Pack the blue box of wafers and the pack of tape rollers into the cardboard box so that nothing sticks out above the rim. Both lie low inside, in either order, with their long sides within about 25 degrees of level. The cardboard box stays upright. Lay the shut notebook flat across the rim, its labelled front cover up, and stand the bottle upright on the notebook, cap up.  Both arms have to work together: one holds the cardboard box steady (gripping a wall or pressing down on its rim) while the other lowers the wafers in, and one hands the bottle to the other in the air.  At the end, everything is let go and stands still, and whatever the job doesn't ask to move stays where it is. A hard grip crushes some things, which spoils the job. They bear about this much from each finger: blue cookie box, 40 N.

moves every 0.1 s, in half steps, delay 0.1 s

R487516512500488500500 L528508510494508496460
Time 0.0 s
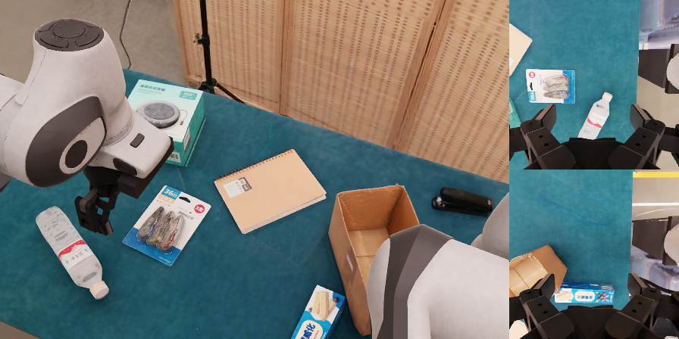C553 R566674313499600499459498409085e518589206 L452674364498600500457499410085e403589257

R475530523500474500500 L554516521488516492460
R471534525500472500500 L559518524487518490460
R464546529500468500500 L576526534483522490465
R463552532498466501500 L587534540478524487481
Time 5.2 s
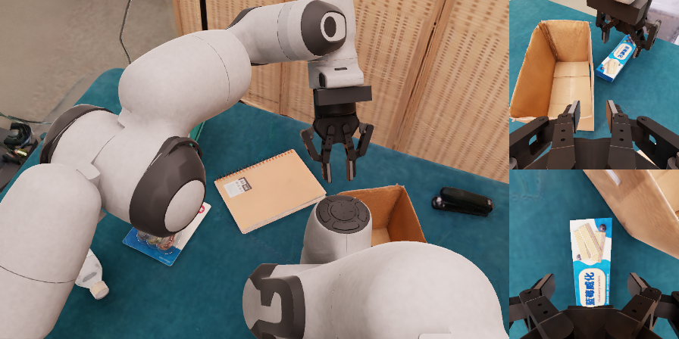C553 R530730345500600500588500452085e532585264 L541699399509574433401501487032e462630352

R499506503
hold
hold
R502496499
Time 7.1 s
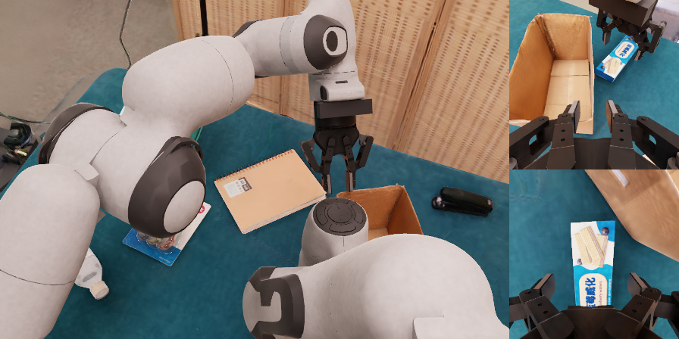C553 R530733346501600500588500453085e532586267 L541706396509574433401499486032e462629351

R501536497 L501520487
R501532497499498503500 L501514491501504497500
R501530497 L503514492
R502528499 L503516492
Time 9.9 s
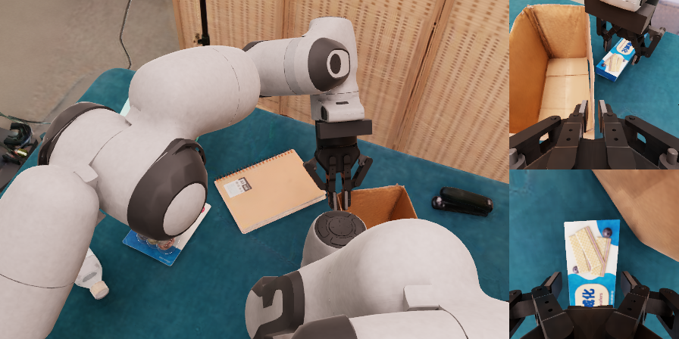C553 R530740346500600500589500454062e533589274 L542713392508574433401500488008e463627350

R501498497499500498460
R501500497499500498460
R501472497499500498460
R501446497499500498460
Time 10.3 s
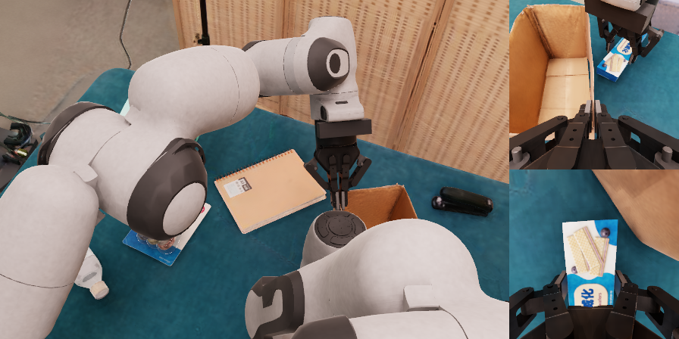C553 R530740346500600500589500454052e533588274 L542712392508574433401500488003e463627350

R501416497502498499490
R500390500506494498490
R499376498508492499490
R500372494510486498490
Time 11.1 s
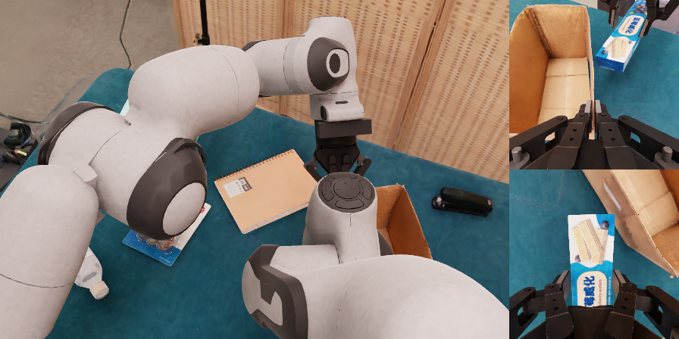C553 R531716348501600504593500463046e532582253 L542712392508574433401501488003e463627350

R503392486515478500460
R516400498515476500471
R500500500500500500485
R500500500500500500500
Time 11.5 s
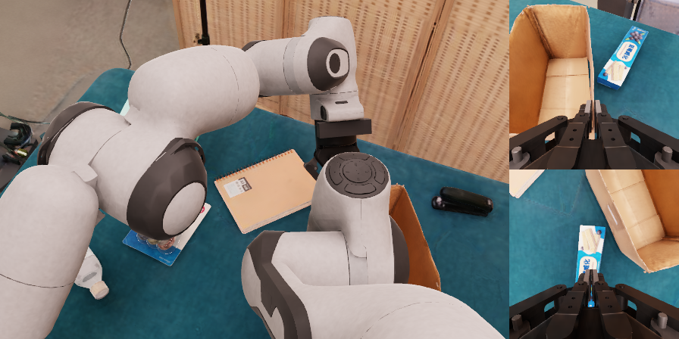C553 R531701349502599511596501474002e531581241 L542712392508574433401501488003e463627350

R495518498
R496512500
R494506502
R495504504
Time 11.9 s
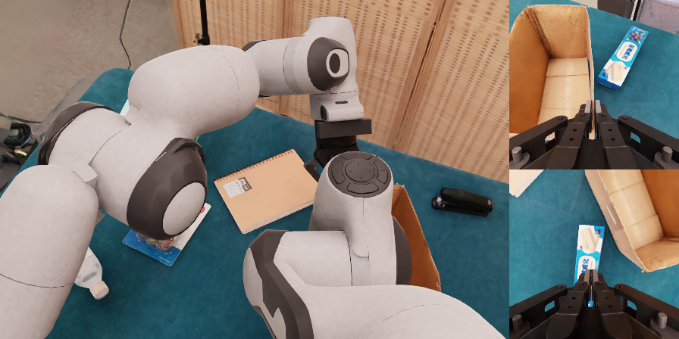C553 R532702349502599510596501474001e531581241 L542712392508574433401501488003e463627350

R495504504
R490518508492514501540
R486534514483526505540
R484558519480528504540
R486578523483524505540
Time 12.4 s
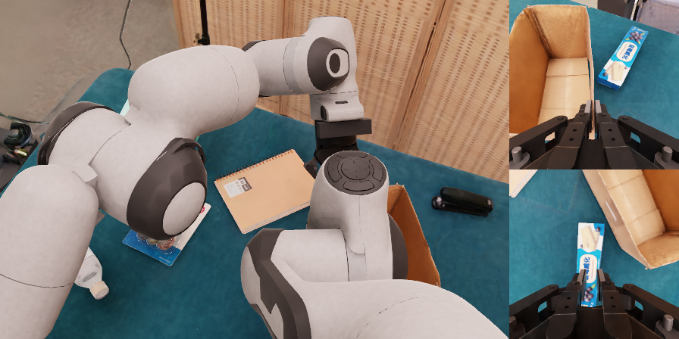C553 R531704349501600507595501468020e531581244 L542712392508574433401501488003e463627350

R489596522488514503540
R494598517493508503535
R497590514496506501523
R501574513500504500511
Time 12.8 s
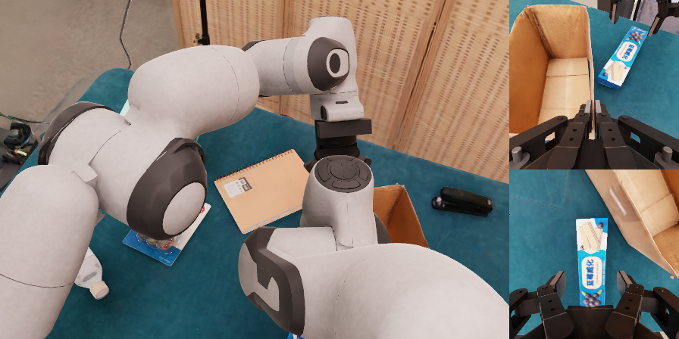C553 R529717350500600500592499462066e532583257 L542712392508574433401501488003e463627350

R503548512
R503536512
R504526511
R504524511
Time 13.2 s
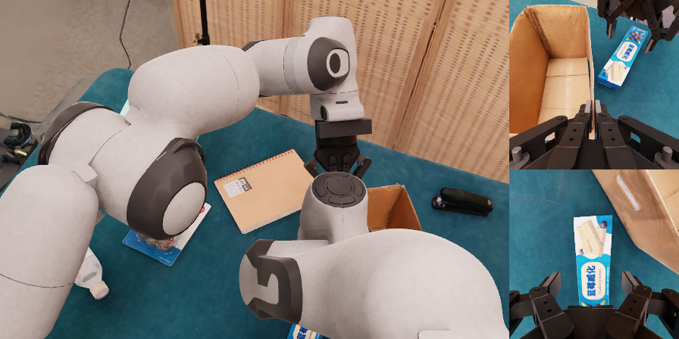C553 R528726350500600498592500461072e532585265 L542712392508574434401501488003e463627350

R506522510
R506522510
R506522510
R506522510
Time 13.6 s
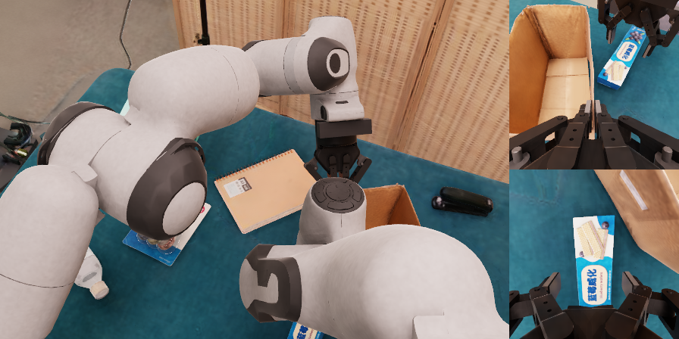C553 R528729350499600499592500460072e532586267 L542712392508574434401501488003e463627350

R506522510
R508516510
R508510510
R508504510
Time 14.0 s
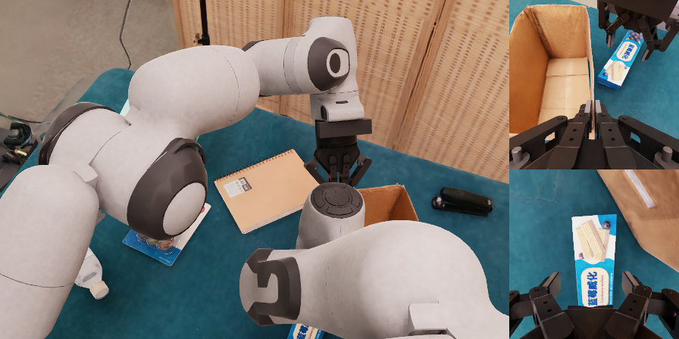C553 R528732350499600499592500460072e532587270 L542712393508574433401501488003e463627350

R509500511
R509498511
R508500510
R507500506
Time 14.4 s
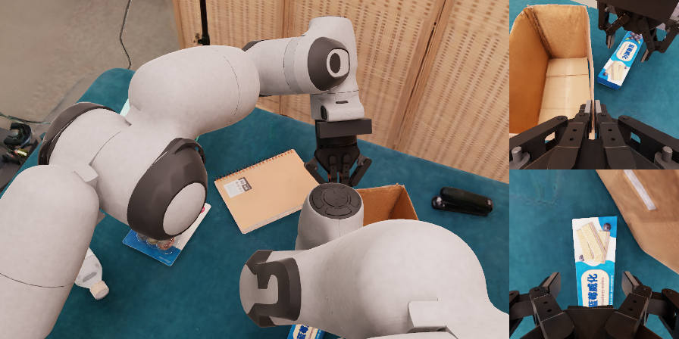C553 R528732351500600500592500460072e532587270 L542712393508574433401501488003e463628350

R505502502
R504502500
hold
hold
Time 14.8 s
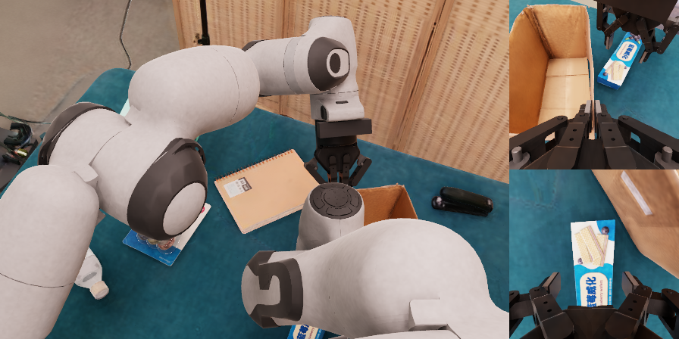C553 R529732352501600500592500460072e532587271 L542712393508574433401501488003e463628350

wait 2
R499512498
R499522498499498503500
R501530497
R501526497
R501524497
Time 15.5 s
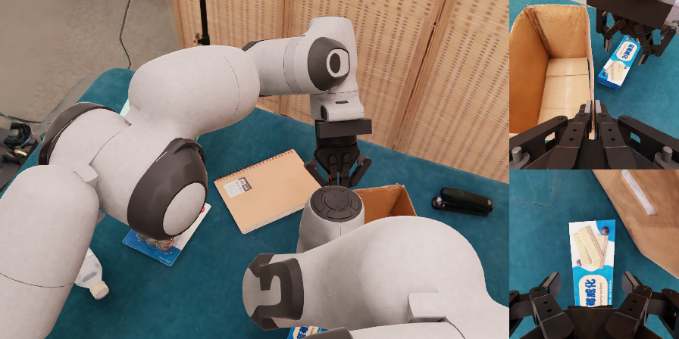C553 R529734351500600500592500460072e533588272 L542712393508574433401500488003e463628350

R499520498
R500518500
R500520500
R500520500501496502500
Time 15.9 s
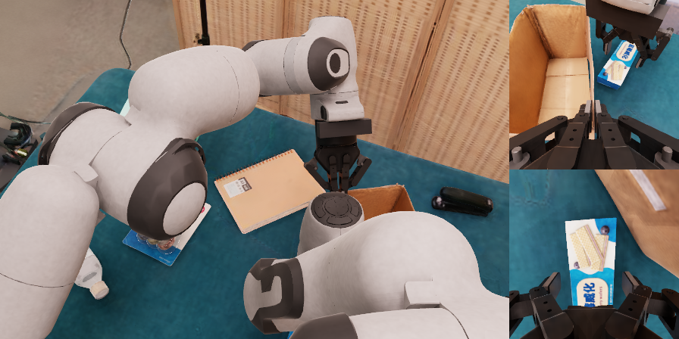C553 R529737351500600500591500460072e533589275 L542712393508574433401500488003e463628350

R500516500
R502512499
R502506499
hold
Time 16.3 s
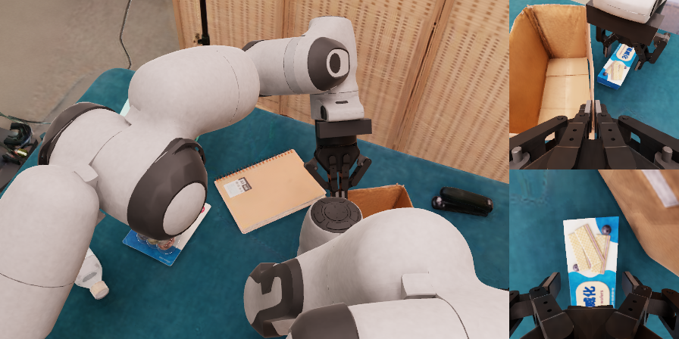C553 R529740351500600500591500459072e533590277 L542712393508574433401500488003e463628350

hold
hold
hold
hold
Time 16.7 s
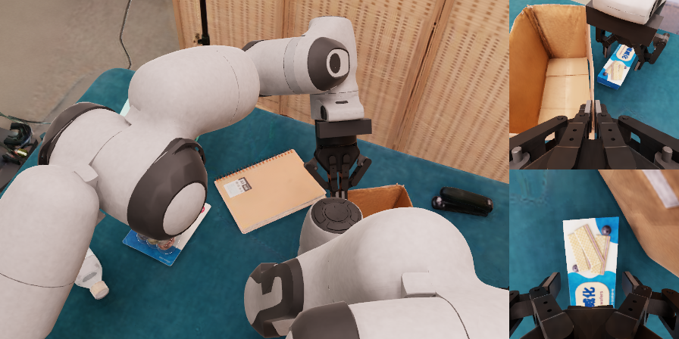C553 R529740351500600500592500460072e533590277 L542713393508574433401500488003e463628350

hold
hold
hold
hold
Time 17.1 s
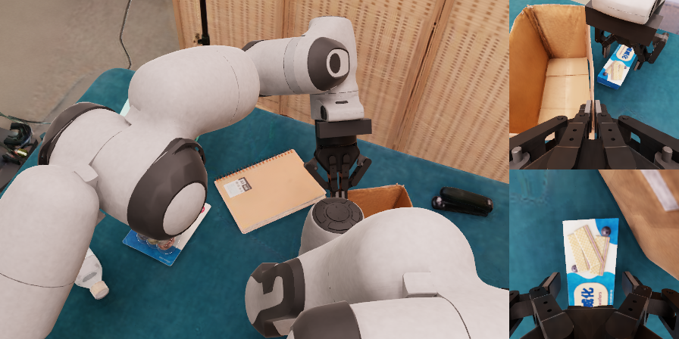C553 R530740351499600500592500461072e533590277 L542713393508574433401500488003e463628350

R498498501500500500460
R498498501500500500460 L500498500
R498498501500500500460 L500498500
R500498500500500500460 L500500500
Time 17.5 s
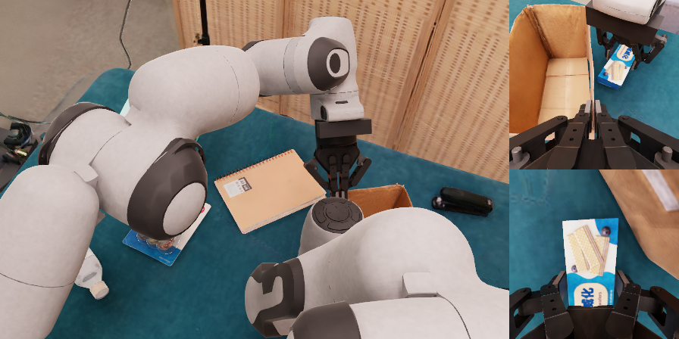C553 R530740351499600500592500462054e533590277 L542713393508574433401500488003e463628350

R499500498500500500460 L499500498
R499500498500500500460
R499474498500500500460
R499448498 L499500498
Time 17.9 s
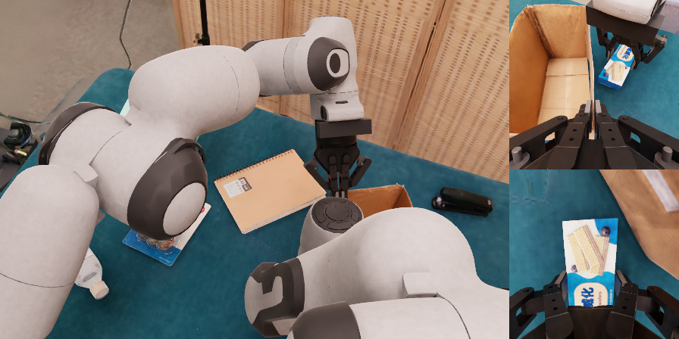C553 R529740351499600500592501462052e533590277 L542713393508574433401500488003e463628350

R499418498500498500490
R500392496502496499490 L499500498
R501376491502494499490 L500500500
R501370487506490500490 L500500500
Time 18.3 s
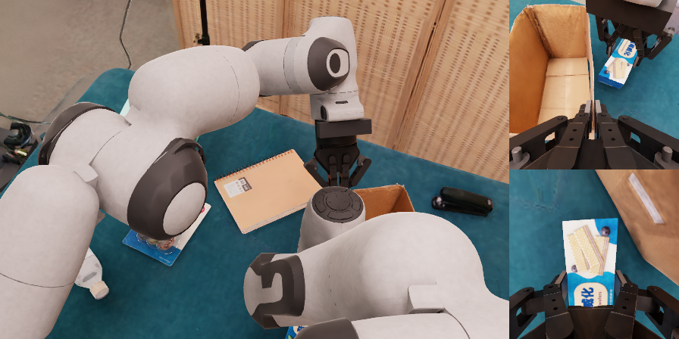C553 R529733353500600501593501464052e533588272 L542713393508574433401500488003e463628350

R499372481506488500490 L499500498
R499378477509486501490 L499500498
R500384472509484501490 L500500500
R501386470509482501490 L499500498
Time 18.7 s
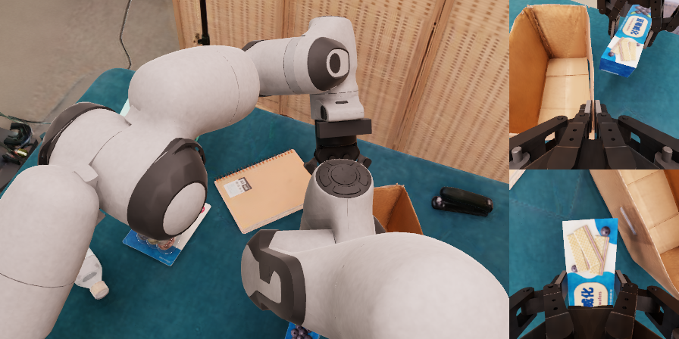C553 R530716355500600506595502470052e532583259 L542713393508574433401500488003e463628350

R503390469509482501490
R513392480511482500490 L499500498
R522396489513480499490 L499500498
R530402494513480499490
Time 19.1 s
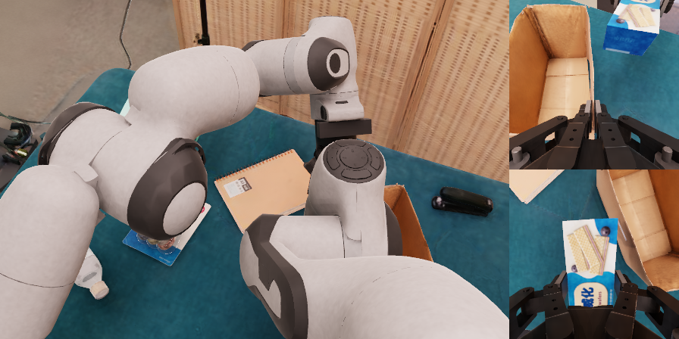C553 R530702356500599512598502481052e531581247 L542713393508574433401500488003e463628350

R544418508513478499490 L500500500
R557430522512478502490
R560442532512478502490 L500498500
R567460542510480503490
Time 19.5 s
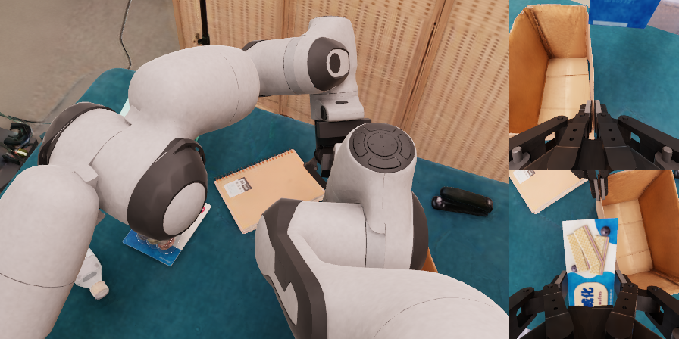C553 R537691360500598520600501493052e532581240 L542713393508574433401500488003e463628350

R568474550510482503490 L500498500
R567486559510482503490 L500498500
R568498567510484503490 L500498500
R564504569509484501490 L500498500
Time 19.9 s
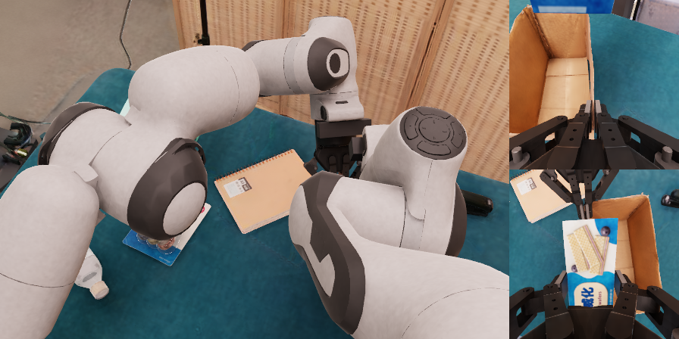C553 R547686366498597526600501504052e534581242 L542713393508574433401500488003e463628350

R556506564507486501490 L500498500
R546504555507488501490 L500498500
R532502541505492502490 L500498500
R524498533505494502490
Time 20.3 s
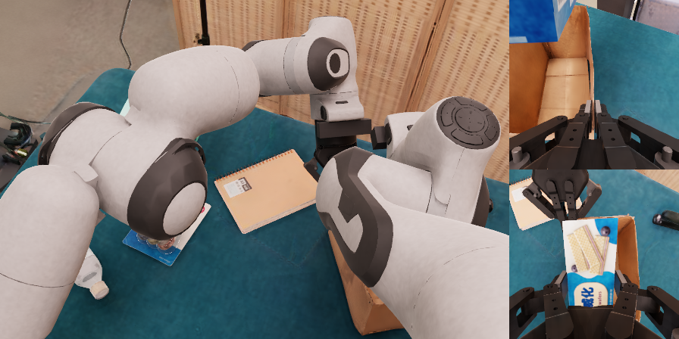C553 R556687374496596529599501512052e535581250 L542713393508574433401500488003e463628350

R520496529 L500498500
R519494525505496502490 L500498500
R520494522 L500498500
R520496522 L500500500
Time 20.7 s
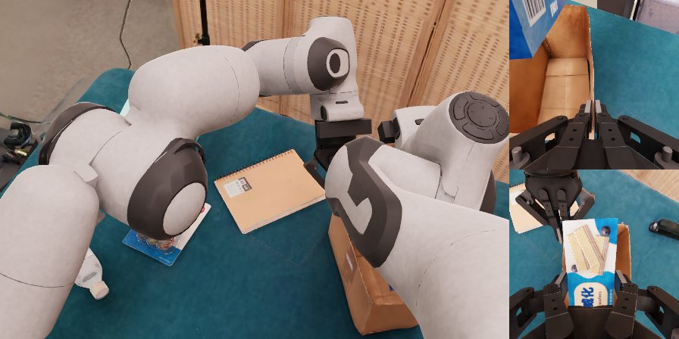C553 R559687377495595531599500515052e536582253 L542713393508574433401500488003e463628350

R519496520503498501490
R517498521
R515498520503498503490
R510498515
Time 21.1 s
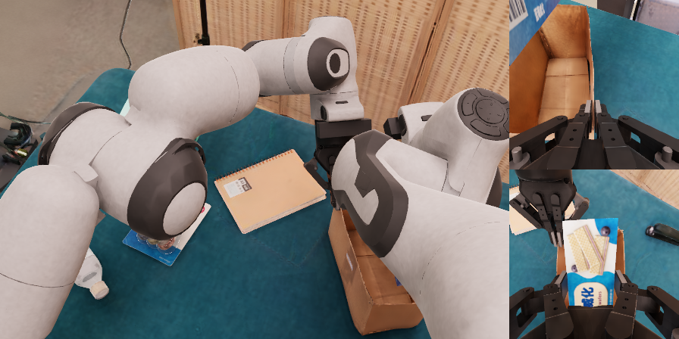C553 R561687379495595531599500516052e537582255 L542713393508574433401500488003e463628350

R507496512 L500500500
R506496509 L500500500
R503496507
R502496506 L500500500
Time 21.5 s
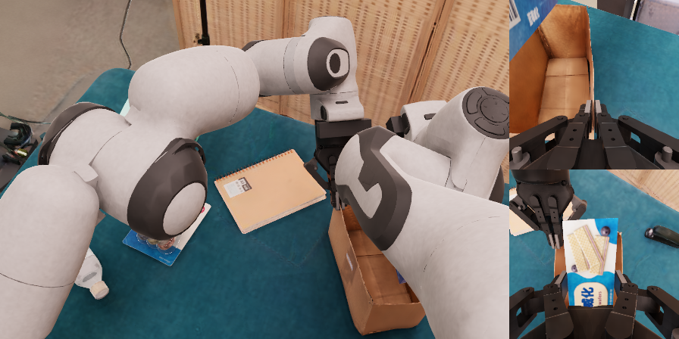C553 R562687380495595532599500517052e537583256 L542713393508574433401500488003e463628350

R502496506
R502496506
R501498504
hold
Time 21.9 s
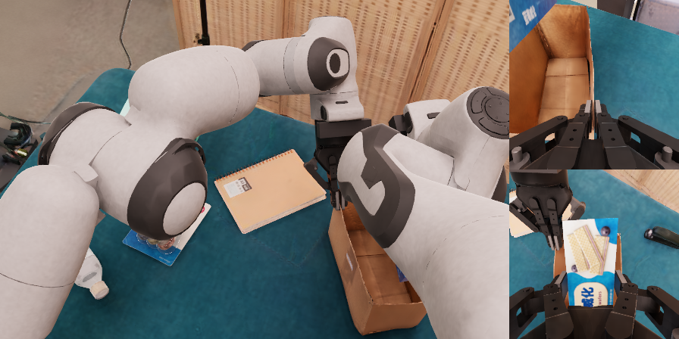C553 R563686381494594532599501516052e537583256 L542713393508574433401500488003e463628350

R496500501
R494500500
R496500500 L500500500
hold
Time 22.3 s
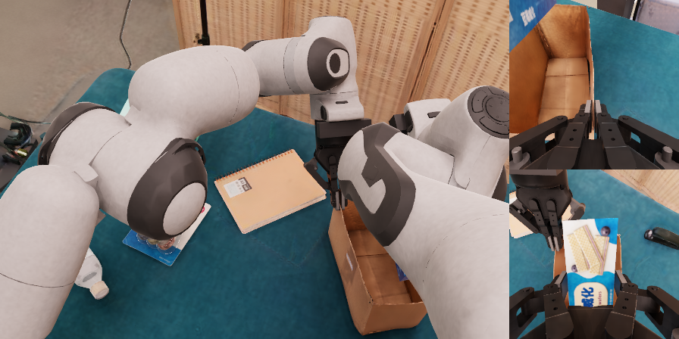C553 R563686381494594533599501517052e537583257 L542713393508574433401500488003e463628350

L500500500
hold
hold
L500500500
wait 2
R499518498
R499538496
R499556496
R500570494
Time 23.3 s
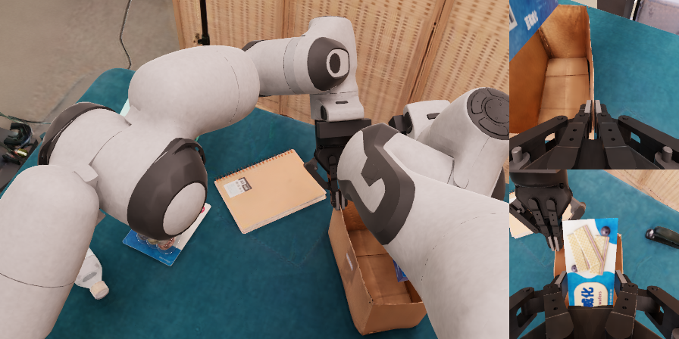C553 R562688381493594532599501516052e537583258 L542713393508574433401500488003e463628350

R500578494
R498580494
R499584496
R497586497
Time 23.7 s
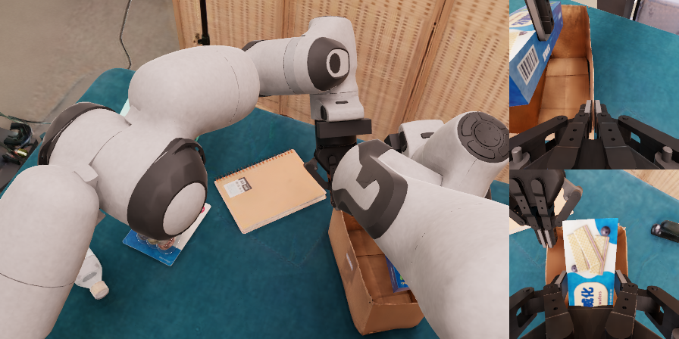C553 R563699381493595532599502516052e537585264 L542713393508574433401500488003e463628350

R495590498
R492588497
R492566497
R489556494
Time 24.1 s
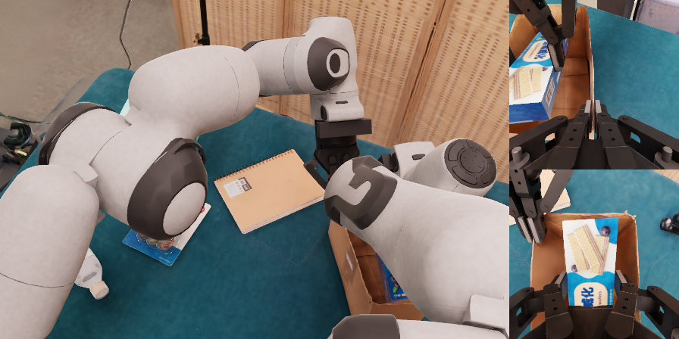C553 R562711381493595532599502516052e538588271 L542713393508574433401500488003e463628350

R488546492
R490534491
R493532492
R497530493
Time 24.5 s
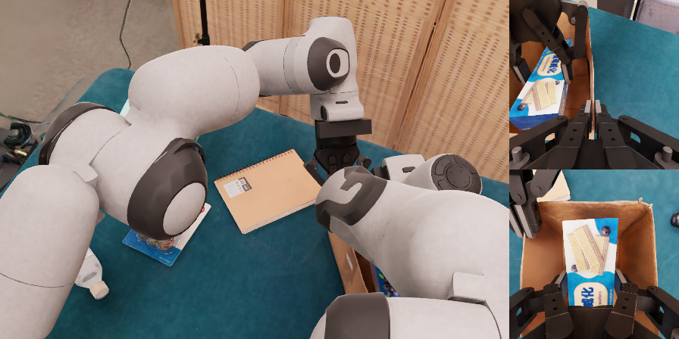C553 R561719381493595532599501516052e538590276 L542713393508574433401500488003e463628350

R499528492
R500520494
R500518494
R498516494
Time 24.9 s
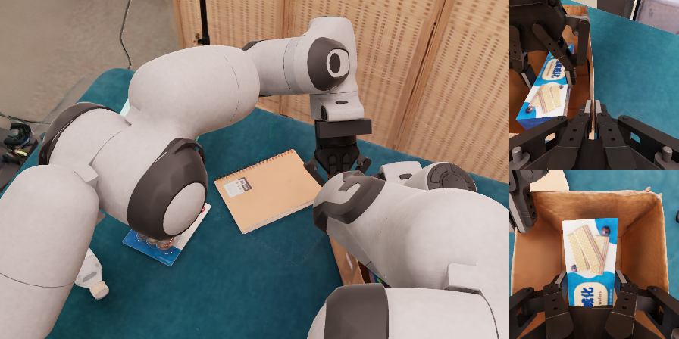C553 R561722381494595532599501516052e538591279 L542713393508574433401500488003e463628350

R499518496
R499520496
R499518496
R499512498
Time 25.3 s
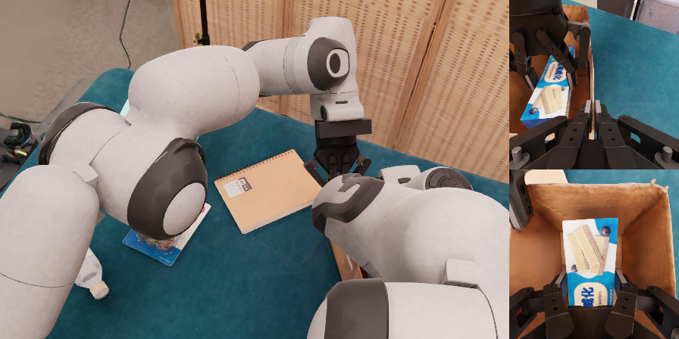C553 R561725380494595532599501516052e538592280 L542713393508574433401500488003e463628350

R499506498
hold
hold
hold
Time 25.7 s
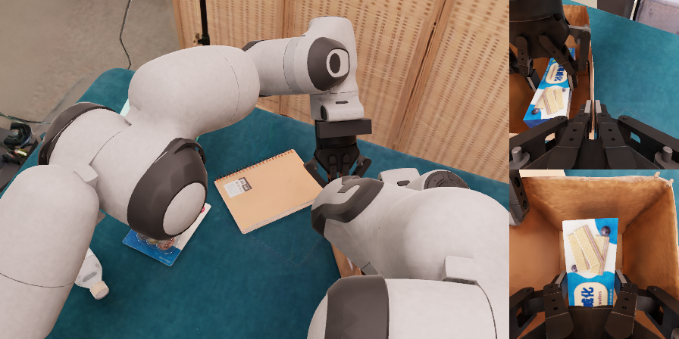C553 R561726380494595532599501516052e539593281 L542713393508574433401500488003e463628350

hold
hold
R499502496
R499502496
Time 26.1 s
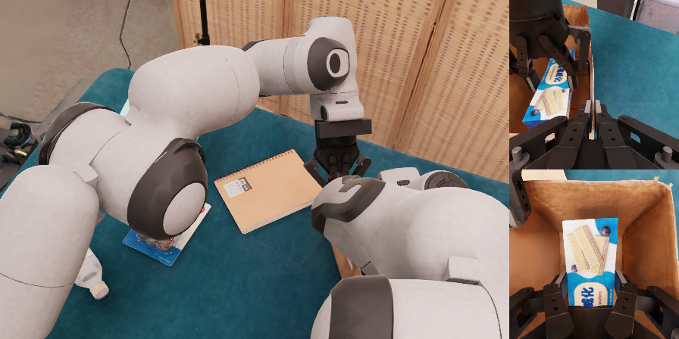C553 R561726381494594533599501516052e539593281 L542713393508574433401500488003e463628350

R499502496
hold
hold
hold
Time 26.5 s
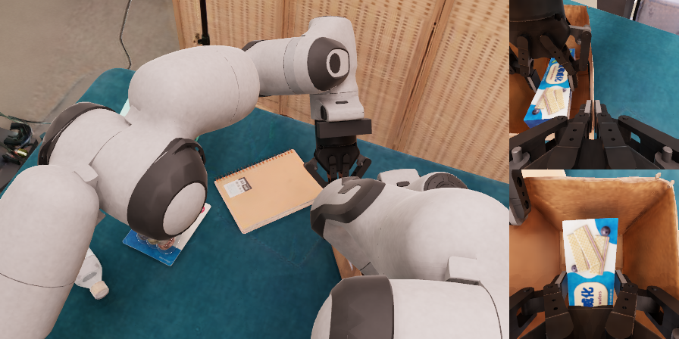C553 R560726380494594532599501517052e539593281 L542713393508574433401500488003e463628350

hold
R500498500500498500514 L500498500
R500498500500498500507 L500498500
R500498500500498500507 L500498500
L500500500
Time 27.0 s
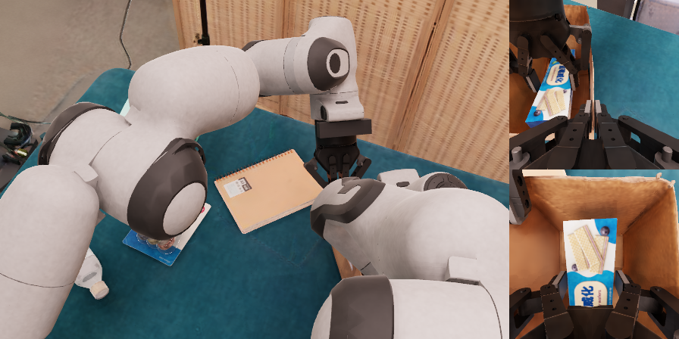C553 R560726380494594532599501517058e539593281 L542713393508574433401500488003e463628350

L500498500
L502498499
R500494500500500500494 L502498499
R500490500500500500494 L502500499
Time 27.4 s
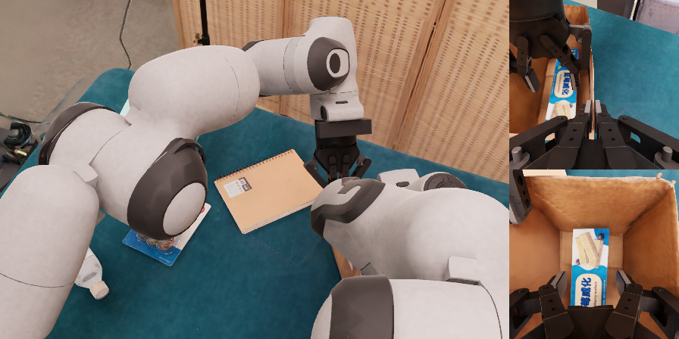C553 R560726380494594532598501517059e539593281 L542713393508574433401500488003e463628350

R500490500500500500494 L502498499
R500490500 L502498499
R500490500 L502498499
R500490500 L500500500
R500492500 L500500500500500500527
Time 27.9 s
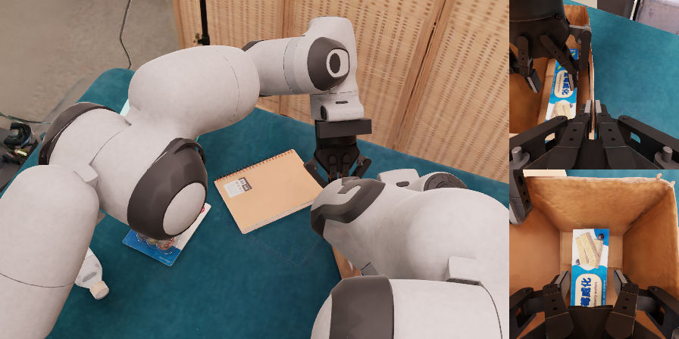C553 R560726380494594533598501517053e539592281 L542713393508574433401500488003e463628350

R499494498 L502498499500500500527
R499498496 L500500500500500500526
R499500496 L499500498500500500513
R498502494 L499480507
